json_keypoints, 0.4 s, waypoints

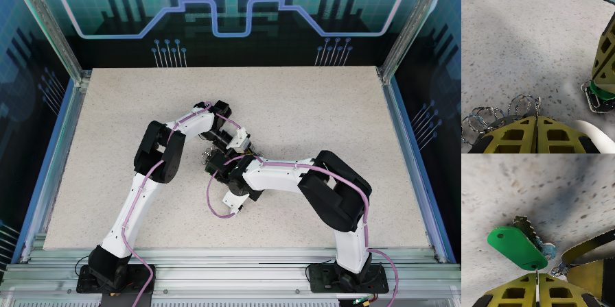R 287 -65 32, 49 -23 -84, 59 80 12, 3. L 354 -59 17, -47 -77 -43, -86 51 1, 3. Camera -159 -2 953, 50 1 -86, 0 -100 -1
{"right": {"points": [228.2, -37.0, 133.3, 279.8, -74.0, 30.8, 293.5, -55.5, 33.6]}, "left": {"points": [410.1, 34.0, 67.9, 344.4, -53.2, 16.7, 363.8, -64.8, 16.6]}}

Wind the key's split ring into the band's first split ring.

{"right": {"points": [247.4, -49.6, 134.5, 298.4, -70.8, 27.5, 309.9, -55.0, 31.7]}, "left": {"points": [410.8, 34.3, 68.0, 346.2, -54.0, 17.7, 363.3, -64.2, 17.5]}}
